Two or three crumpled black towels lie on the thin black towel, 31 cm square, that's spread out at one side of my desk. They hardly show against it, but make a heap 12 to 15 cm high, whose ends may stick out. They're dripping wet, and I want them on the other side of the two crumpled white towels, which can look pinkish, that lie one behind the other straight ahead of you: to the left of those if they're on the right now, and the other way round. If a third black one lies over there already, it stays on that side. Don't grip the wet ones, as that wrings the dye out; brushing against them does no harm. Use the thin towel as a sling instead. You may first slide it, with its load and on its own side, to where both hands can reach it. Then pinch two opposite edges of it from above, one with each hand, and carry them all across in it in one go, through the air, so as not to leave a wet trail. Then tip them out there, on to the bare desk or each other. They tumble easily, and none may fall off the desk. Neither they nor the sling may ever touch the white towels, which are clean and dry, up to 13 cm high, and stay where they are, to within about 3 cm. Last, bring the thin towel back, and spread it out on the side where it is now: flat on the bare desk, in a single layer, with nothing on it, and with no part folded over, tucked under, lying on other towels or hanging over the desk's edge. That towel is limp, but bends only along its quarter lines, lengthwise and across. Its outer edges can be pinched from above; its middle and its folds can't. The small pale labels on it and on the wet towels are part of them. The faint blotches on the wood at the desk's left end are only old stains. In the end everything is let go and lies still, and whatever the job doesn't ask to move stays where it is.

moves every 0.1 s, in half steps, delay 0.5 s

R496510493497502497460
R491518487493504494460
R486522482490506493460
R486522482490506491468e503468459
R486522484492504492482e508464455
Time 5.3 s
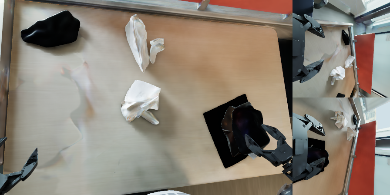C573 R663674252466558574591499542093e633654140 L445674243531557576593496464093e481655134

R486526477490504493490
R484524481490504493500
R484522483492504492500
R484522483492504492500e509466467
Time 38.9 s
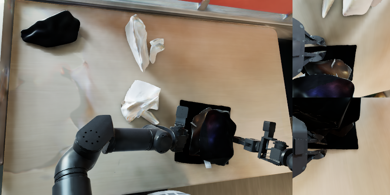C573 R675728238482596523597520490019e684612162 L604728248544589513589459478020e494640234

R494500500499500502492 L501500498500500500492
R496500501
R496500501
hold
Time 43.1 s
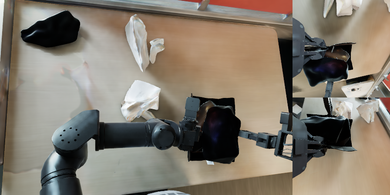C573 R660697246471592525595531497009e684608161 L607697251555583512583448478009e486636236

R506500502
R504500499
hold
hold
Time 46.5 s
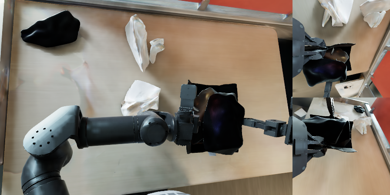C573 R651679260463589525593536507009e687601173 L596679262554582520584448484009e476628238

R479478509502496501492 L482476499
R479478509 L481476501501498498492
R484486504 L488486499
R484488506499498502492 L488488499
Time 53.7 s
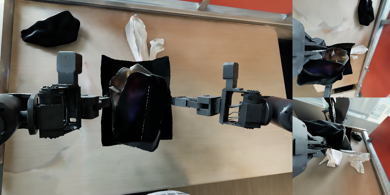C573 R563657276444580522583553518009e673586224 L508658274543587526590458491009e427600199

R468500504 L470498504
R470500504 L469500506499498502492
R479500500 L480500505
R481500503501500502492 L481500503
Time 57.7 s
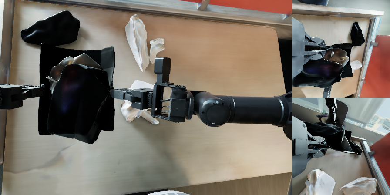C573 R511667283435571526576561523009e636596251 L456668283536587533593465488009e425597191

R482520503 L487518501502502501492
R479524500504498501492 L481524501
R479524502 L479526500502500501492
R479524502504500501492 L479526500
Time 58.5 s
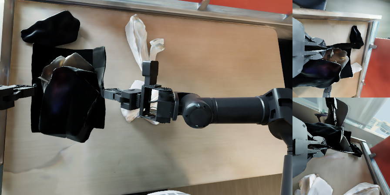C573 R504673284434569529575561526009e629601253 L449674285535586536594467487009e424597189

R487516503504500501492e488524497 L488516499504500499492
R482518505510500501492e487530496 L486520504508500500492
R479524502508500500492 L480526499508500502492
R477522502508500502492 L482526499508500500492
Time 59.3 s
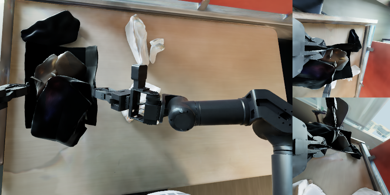C573 R495681286433566534574560530009e621608253 L440682287534583543594469485009e424598187

R492506514531500500492e491536489 L493508510529500500492
R493506510533500501492 L497508503531500500492
R499506510534498499492 L501510502532500498492
R503504518528500497492 L506506510525500499492
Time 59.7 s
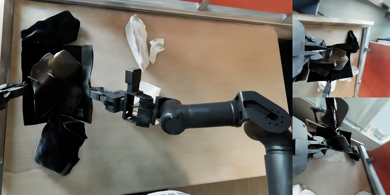C573 R491684287432563538573559534009e616612252 L437685289535580548594470482009e423598184

R504504522519500497492e498524491 L505510512516500500492
R501500527517500498492e503526490 L507502521515502500492
R504498530516502500492 L508502525515502498492
R504500522512500501492 L505504518511500499492
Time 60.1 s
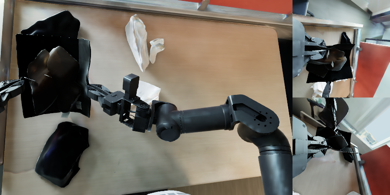C573 R490684291432552551573551546009e614617251 L435685293534568565594475476009e423596179

R501498519506500500492 L506504514506500500492
R502494523506500500492 L505498520504500499492
R501490527508500500492e504510495 L503494526504500499492
R501488527508500500492e505514495 L505490528506500500492
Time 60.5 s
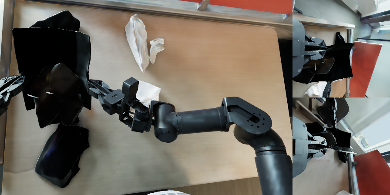C573 R490683296432544558573542554009e613621250 L435684297534557575594479473009e423597178

R502490530506500500492 L507490529508500500492
R502488530506500500492 L507492529508500500492
R502486530508500500492 L505492528506500500492
R499486525508500500492 L504492524504500499492
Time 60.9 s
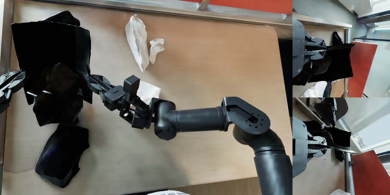C573 R490682300432541561573539556009e613621249 L435683301534553578594481472009e423599180

R499488525e503510497 L506490524504502499492
R499486525e505510495 L505488526
R504484530 L507486529
R504484530502500501492 L507484529502500499492
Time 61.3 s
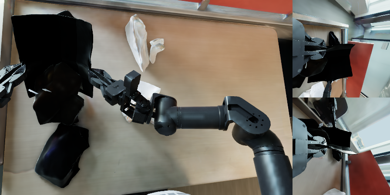C573 R491680306432538563573536558009e613622249 L436681307534549580594482471009e424601183

R503484528 L507486529
R502482530504502501492 L505488526502500499492
R500482529 L505486528
R501482527 L505486526502500501492
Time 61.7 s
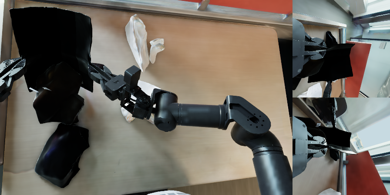C573 R491678310432537564573534559009e613623249 L436679312535547581594483470009e424603186

R500486516e502506499 L505490518
R500484516502500501492e503506497 L506490516
R503484519 L505488518500500500492
R504480524502500501492 L506480524
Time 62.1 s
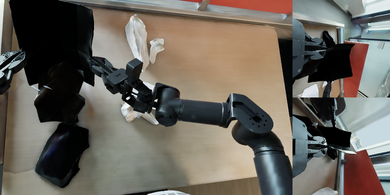C573 R492676315432536564574533559009e613622249 L436676316534546582594483470009e425604188

R503476526 L506480524502500499492
R503476526 L506480524
R503476526504500501492 L506484522
R503476526 L508480525502502501492
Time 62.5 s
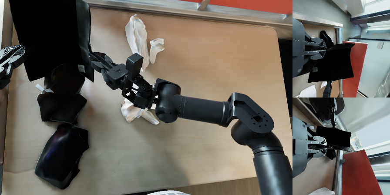C573 R492672319432535565574533559009e613622249 L437673321534545582594484470009e425605191

R502478523 L506480522
R500484516 L506488514e503492513
R501480513e502502499 L505486512
R499478510e504500499 L506484510
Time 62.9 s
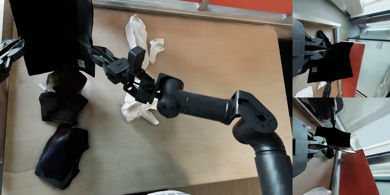C573 R492669324432534565573532560009e613620250 L437669325534544583594484470009e426605193

R504470516 L506478514
R504472514 L508474515
R504468516 L508474515502500499492
R501468513 L506472514
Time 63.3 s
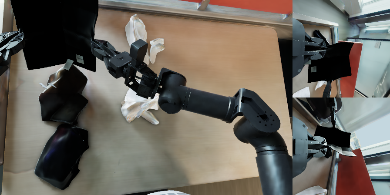C573 R493665328432533565573531560009e613618251 L438665329534543583594484469009e426605195

R501468513 L508476515
R502470515 L508472517
R500480508 L506484510
R501490504 L503494505
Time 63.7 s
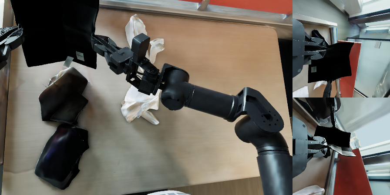C573 R494660330432534566574532560009e614616251 L438661331534543583594484469009e427603197

L504504501
L504504501
L504504499
L504504499
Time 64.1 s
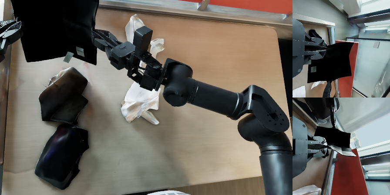C573 R494655332432533565573532560009e614614252 L439656334535542584594484469009e427603198

L502502499
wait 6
R510500494496500499492 L510500494494500500492
R521500491492500500492 L520498489490500499492
R529496492490502499492 L526490489490500499492
R529494492490502499492 L522488487490498499492
R526492489490500499492 L522488487490500499492
R525492492490500499492 L522488489492500500492
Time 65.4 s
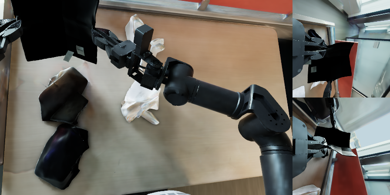C573 R494654333432533566573532560009e614613252 L439655334535542584594484469009e427602198

R525492492490500499492 L519488491492500500492
R527494491488500499492 L522490487490500499492
R527494491488502499492 L522490489490498499492
R527492493490502499492 L526488489490500499492
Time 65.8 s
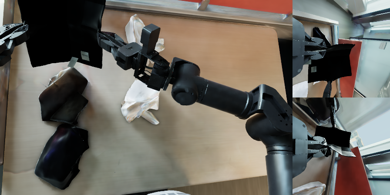C573 R499655331433538563574535558009e619611252 L444656331534550580594481471009e427601198

R525494490490500499492 L528490489490500499492
R527494493490500499492 L525490490490500499492
R527494493490502499492 L525490490490502499492
R527494491490502499492 L525490492490500499492
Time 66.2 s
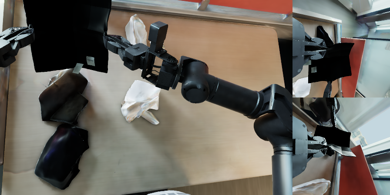C573 R505655328433545559574540554009e625609252 L448656328534557575594478473009e427599198

R528494489490500499492 L525490492492500500492
R527494491490500499492 L525490490492500498492
R527494493490502499492 L526492489490500497492
R527496491490502497492 L528492489490500499492
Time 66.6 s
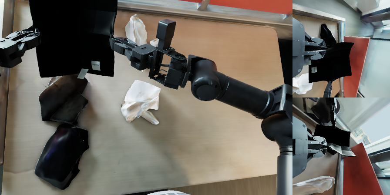C573 R510654326433550555575543550009e630607252 L453655325534563570594476475009e427598199

R522496494492500498492 L520492495494500500492
R522494496494500498492 L518492495494500498492
R524496494494500500492 L521494491494500498492
R527496491494502498492 L525494492494500498492
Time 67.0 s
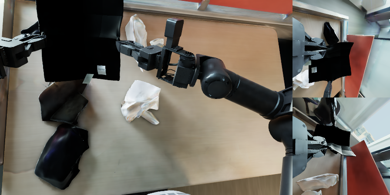C573 R516654323434555551575547547009e634605251 L458654322535568565594473478009e428597201

R527498491492502498492 L525494490494500498492
R526496489492500498492 L527494491492500498492
R529496493494500498492 L527494491492500500492
R529496492494502498492 L527494493494500500492
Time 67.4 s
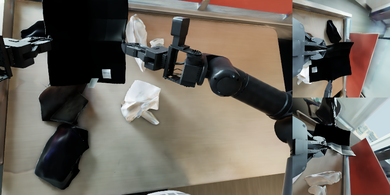C573 R521653322435559548576548544009e638603250 L463654320535571560594471479009e429597204

R525498492494502498492 L523494492494500498492
R525498492494500498492 L523496492
R527498493494500498492 L525496492496502499492
R529498492496502499492 L527498491496502499492
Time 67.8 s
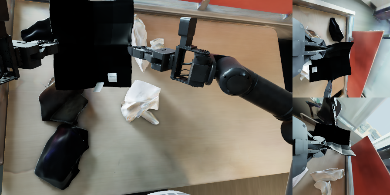C573 R525653319436562545577550541009e641601249 L467654317536574557593469481009e429596205

R527500491496502499492 L527498491496500499492
R528500489494502498492 L527498491494500498492
R529500492495502496492 L528500489
R527498491497500497492 L527500491496502499492
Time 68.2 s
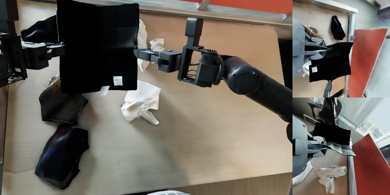C573 R531653317437565542577551538009e645600247 L473653315536577553593468482009e430596207

R525498492496500499492 L523500492496500499492
R525500492 L523500492496500499492
R527500493496502499492 L527500491497500497492
R528500489 L529500492
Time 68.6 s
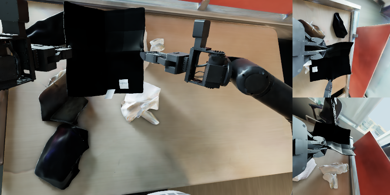C573 R536654315438567540578551536009e649599245 L478653313537578550593467483009e431596208

R527498491497502497492 L527502491496502499492
R528500489 L528502489
R527500491499500498492 L530502490496502499492
R529502492497500497492 L529500492
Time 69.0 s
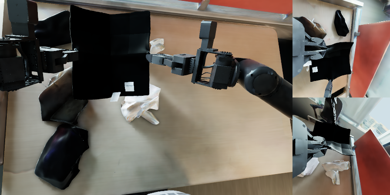C573 R542654313439569539579551534009e653598243 L483653311538579548592465484009e431596209

R525500492 L525502492497500497492
R527500493497502497492 L525502490
R528502489 L525504490496500499492
R527502491497502497492 L530502488
